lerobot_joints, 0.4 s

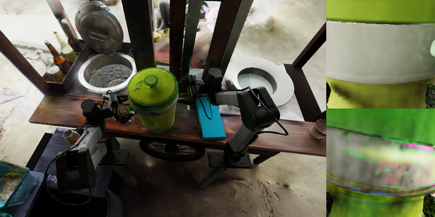R joints 20 93 43 47 -83 -14, 257 -39 224, -20 98 -2, 96 20 17, 91. L joints 11 46 7 44 80 -4, 194 175 210, 34 -94 2, -94 -34 -1, 94. Camera -251 -3 855, 55 4 -83, 3 -100 -3
{"right_j1.pos": 19.6, "right_j2.pos": 93.0, "right_j3.pos": 42.5, "right_j4.pos": 46.7, "right_j5.pos": -82.7, "right_j6.pos": -13.7, "right_grip.pos": 96, "left_j1.pos": 10.6, "left_j2.pos": 45.6, "left_j3.pos": 7.0, "left_j4.pos": 43.8, "left_j5.pos": 79.8, "left_j6.pos": -4.4, "left_grip.pos": 100}

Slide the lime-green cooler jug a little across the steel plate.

{"right_j1.pos": 22.5, "right_j2.pos": 91.5, "right_j3.pos": 43.7, "right_j4.pos": 52.0, "right_j5.pos": -85.0, "right_j6.pos": -13.3, "right_grip.pos": 96, "left_j1.pos": 8.7, "left_j2.pos": 45.7, "left_j3.pos": 10.3, "left_j4.pos": 49.5, "left_j5.pos": 83.3, "left_j6.pos": -3.7, "left_grip.pos": 100}
